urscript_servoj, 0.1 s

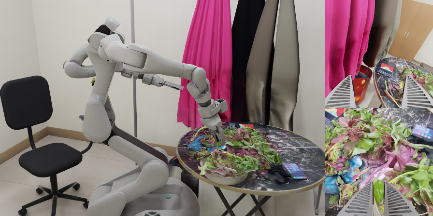R joints 43 -75 -130 -111 93 -46 -4, 394 -284 122, 36 22 -91, 52 -85 0, 25. L joints 140 -18 -9 -167 -17 30 -12, 222 259 229, 94 0 -34, 12 -94 32, 118. Base. Camera 121 -1805 852, 0 94 -34, 100 0 0
servoj([0.7512, -1.3085, -2.2736, -1.9373, 1.6183, -0.8078, -0.0675]) # right
rq_move(201) # right
servoj([2.4440, -0.3151, -0.1572, -2.9068, -0.2934, 0.5233, -0.2024]) # left
rq_move(3) # left
set_base([0.000, 0.000, 0.0000])

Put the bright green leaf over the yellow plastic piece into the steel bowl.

servoj([0.8010, -1.4365, -2.3041, -1.9105, 1.4083, -0.8444, 0.1276]) # right
rq_move(209) # right
set_base([0.000, 0.000, -0.0005])
